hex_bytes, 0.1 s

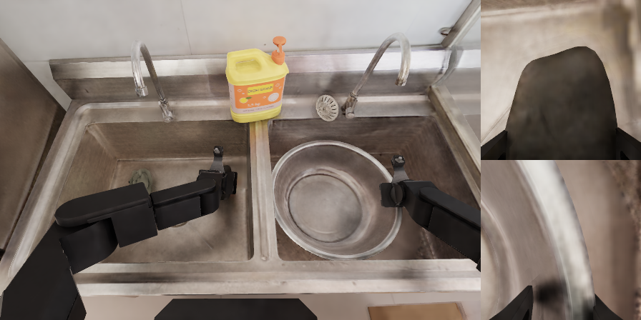R 437 740 296, 17 93 33, 98 -17 -5, 34. L -80 771 364, 4 89 45, 100 0 -9, 69. Camera 836, -2 87 50, 100 2 0

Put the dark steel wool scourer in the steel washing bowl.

8037FC800800800800B598018037F7800800800578
